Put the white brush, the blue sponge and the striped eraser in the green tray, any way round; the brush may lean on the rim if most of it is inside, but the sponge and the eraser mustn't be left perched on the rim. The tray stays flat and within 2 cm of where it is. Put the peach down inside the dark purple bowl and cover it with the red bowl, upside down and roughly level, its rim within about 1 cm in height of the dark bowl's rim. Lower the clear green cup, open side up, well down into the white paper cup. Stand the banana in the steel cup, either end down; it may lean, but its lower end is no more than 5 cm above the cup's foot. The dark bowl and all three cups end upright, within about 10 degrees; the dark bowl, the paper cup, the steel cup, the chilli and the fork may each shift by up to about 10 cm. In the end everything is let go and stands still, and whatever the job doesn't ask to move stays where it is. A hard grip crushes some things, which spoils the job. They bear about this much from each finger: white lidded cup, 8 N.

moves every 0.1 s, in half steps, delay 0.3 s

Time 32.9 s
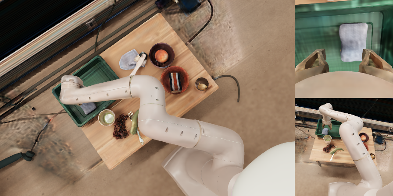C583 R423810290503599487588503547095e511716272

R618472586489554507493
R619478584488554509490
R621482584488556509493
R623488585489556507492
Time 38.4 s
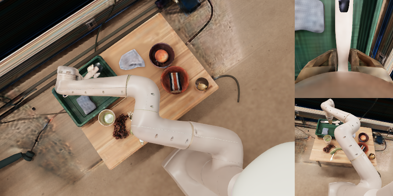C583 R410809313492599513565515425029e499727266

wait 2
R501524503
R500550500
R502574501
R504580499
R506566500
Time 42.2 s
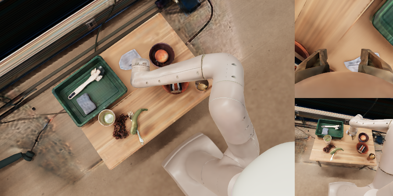C583 R498805313497600499599503484095e571683282

R647502511497484497500e612486482
R622510509498492499500e592494485
R600518510
R555512506
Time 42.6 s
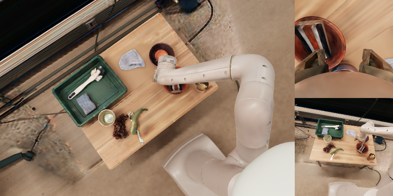C583 R526806314500600496600500503099e590680280

R518500502
R499496502
hold
hold
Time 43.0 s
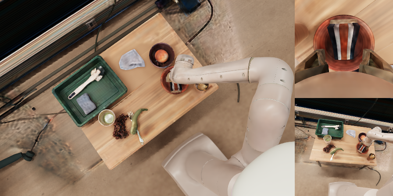C583 R538809315500600495600500503099e600679279

hold
R500520500
R500540500
R503556497
R501560496
R501552496
R501542496
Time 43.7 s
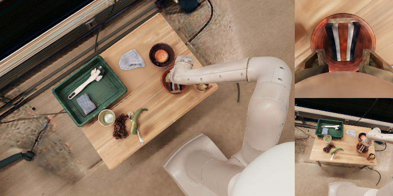C583 R538814316499600496600501503099e598681281

R501524496501500498460
R501510496501500498460
R501502498500500500460
R500502500500500500460
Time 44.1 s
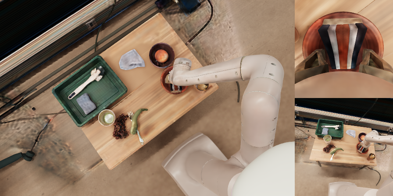C583 R538822315499600496600501503087e596685284

R500502500500500500460
R500502500500500500460
hold
hold
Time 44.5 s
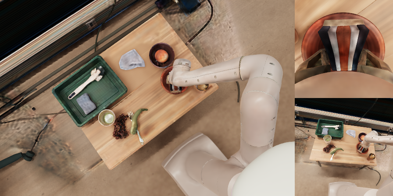C583 R538822315499600496600501503080e595685284

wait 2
R501474498
R501448498
R478434501
R458434500502502501490
R414448491509510499490
R380460486513516498490
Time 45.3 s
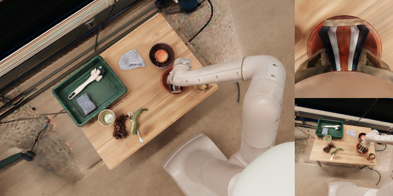C583 R538815315500600496600500502080e595682282

R359470479516518497490
R357476478518522496490
R356482475519522494490
R355486473519520494490
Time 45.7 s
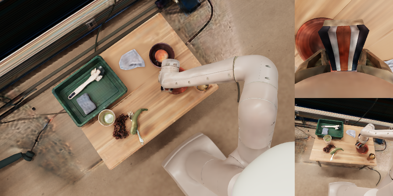C583 R519807313502600504599498489080e584680280

R353490472519520494490e370532495
R356492471519522494490e368538490
R358498470517522495490
R358500470517522493490
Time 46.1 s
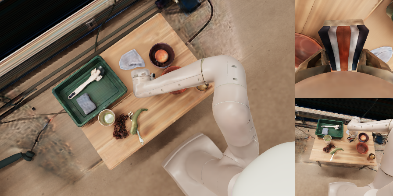C583 R492804311509598517595497469080e560683279

R358502470519524494490
R357506467519522494490
R359514466515518495490
R362522465513518494490
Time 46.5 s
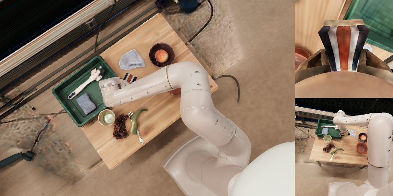C583 R466802308517595528587499450080e533693274

R395538472508510496490
R426552474
R470532489e459530473
R491512495e481506483
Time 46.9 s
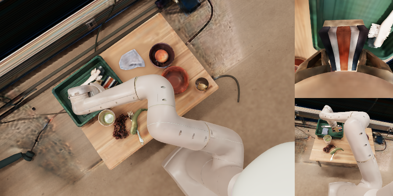C583 R440805304523591534580502440080e510705265

R496498499
R497498497
hold
hold
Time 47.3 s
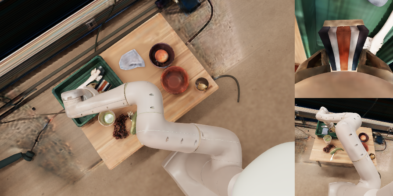C583 R437810302524591534580501440080e503710261

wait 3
R498522499
R498548499
R503572499
R504578499
R506564502e477534492
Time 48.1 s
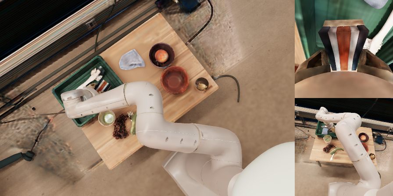C583 R436813302523591534580502440080e502712261

R506550502e480526491
R504526501501500496522
R503514499501500498522
R502504501500500500519
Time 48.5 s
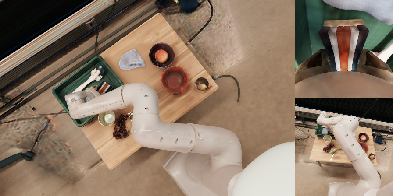C583 R436825302523591534580502440080e499718261

hold
hold
hold
hold
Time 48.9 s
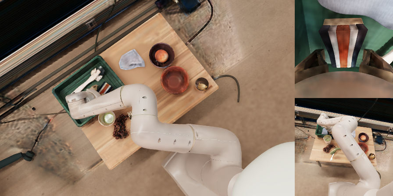C583 R436826302524591534580501440101e498718260

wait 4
R500472500
R500446500
R507420515501498504500
R518410527500496506500
R556418545497486520496
R590432551494476534500
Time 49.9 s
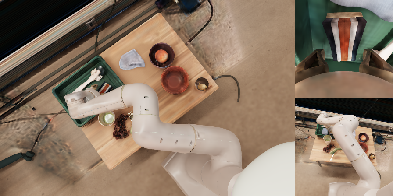C583 R437819303524591534581501441101e504712262

R626442559491470544487
R633450561490466547489
R644462561492468548484
R646470561492470548490
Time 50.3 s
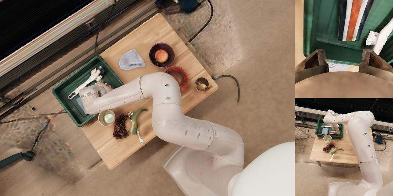C583 R451808309498595532588516456094e528694270

R651480559491468545485
R655488558491470545489
R642498549491478539484
R608500542495490526489
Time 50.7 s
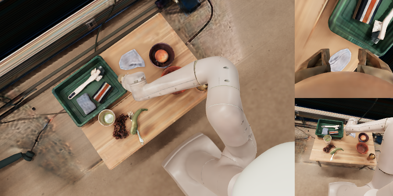C583 R476802316458589518587545481075e569682280

R586510532493490519494e639562525
R574504526494486523500e658588526
R599512532488488528490e692626520
R602514536490492524490
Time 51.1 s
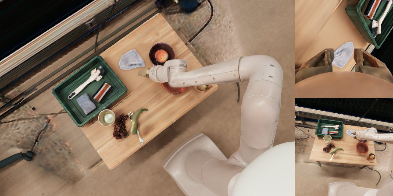C583 R496801321438578505578562495059e602687283

R612516537488488530494
R583510525490490524500
R608518531485488531490
R621510523488470540490
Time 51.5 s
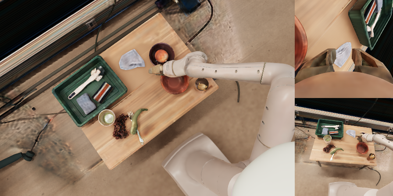C583 R511800324425565490565576505050e630708285

R649522533484472547492
R646526525483472549500
R639526514486476540500
R633530508489480530500
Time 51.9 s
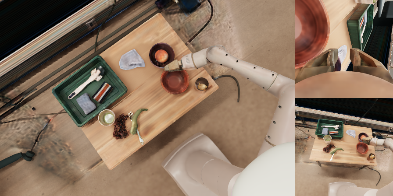C583 R535801329415543470542590510040e650734282

R603528491494490517500
R573532479496498505500
R540518482
R517508495
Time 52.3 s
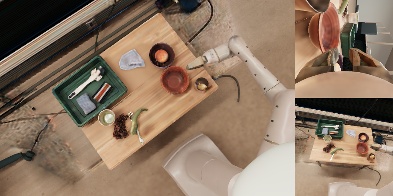C583 R561805331414521454520598508038e658752279

hold
hold
R498522499
R497544501
